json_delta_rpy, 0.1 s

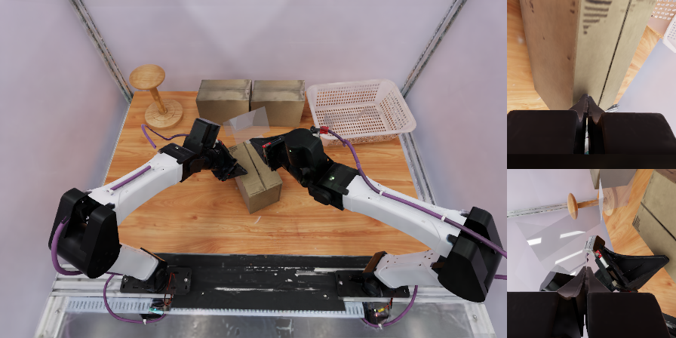R 308 22 282, 82 46 -33, -28 -17 -95, 1. L 297 66 148, 42 -50 -76, 42 -64 65, 0. Camera -117 14 859, 51 2 -86, 2 -100 -2

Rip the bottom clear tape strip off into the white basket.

{"right": {"position": {"x": 0.3, "y": -0.4, "z": 0.1}, "grip": 0.00}}
